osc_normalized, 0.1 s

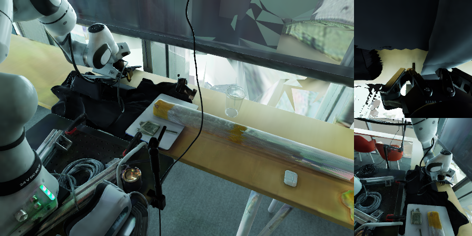R 706 213 16, 37 1 -93, -4 100 0, 54. Camera -152 -544 745, 66 34 -67, 47 -89 0

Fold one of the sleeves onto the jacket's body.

[0.000, 0.000, 0.000, 0.000, 0.000, 0.000, -0.14]
